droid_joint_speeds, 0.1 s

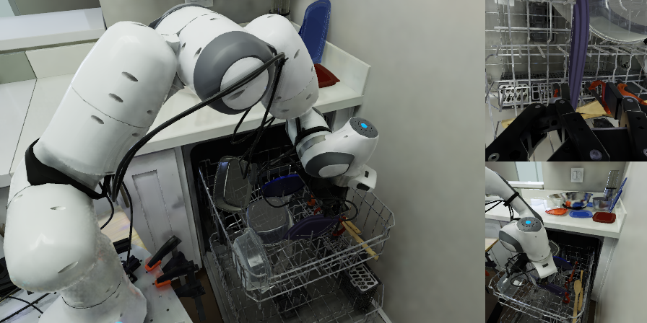R joints -10 41 4 -109 18 149 -9, 622 -40 -177, 4 19 -98, 20 96 19, 42. Camera 50 -420 547, 45 63 -64, 81 -59 -1

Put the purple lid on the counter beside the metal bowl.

[0.05, 0.05, -0.05, 0.06, -0.02, -0.01, 0.04, 0.52]
